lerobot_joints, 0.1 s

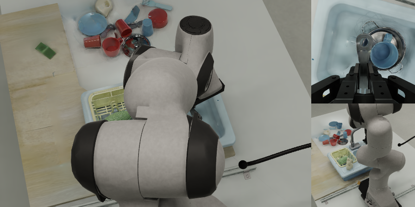R joints -46 -21 25 -162 10 139 90, 311 -142 158, -7 -1 -100, -25 97 1, 10. Camera -243 109 1294, 45 -12 -88, -26 -96 0
{"j1.pos": -45.8, "j2.pos": -21.2, "j3.pos": 24.6, "j4.pos": -162.1, "j5.pos": 10.5, "j6.pos": 138.5, "j7.pos": 89.6, "grip.pos": 12}

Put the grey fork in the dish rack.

{"j1.pos": -37.1, "j2.pos": -28.8, "j3.pos": 24.4, "j4.pos": -166.2, "j5.pos": 14.2, "j6.pos": 133.1, "j7.pos": 80.9, "grip.pos": 0}
